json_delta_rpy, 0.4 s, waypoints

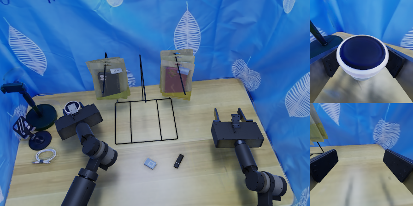R 575 -287 104, 97 0 -26, 0 -100 0, 85. L 624 332 72, 77 45 -44, 51 -86 0, 62. Camera 78 4 867, 58 -1 -81, -1 -100 0

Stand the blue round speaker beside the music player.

{"right": {"grip": 1.00}, "left": {"position": {"x": -92.7, "y": -100.7, "z": 0.4}, "rotation": {"roll": 3.4, "pitch": -0.8, "yaw": -6.4}, "grip": 0.65}}
